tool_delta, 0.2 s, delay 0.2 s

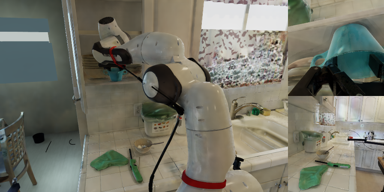R -173 182 1018, -2 78 63, -100 -1 -2, 58. Camera 730, 0 31 95, 100 0 0

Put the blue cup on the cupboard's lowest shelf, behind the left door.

R499501500502498500470
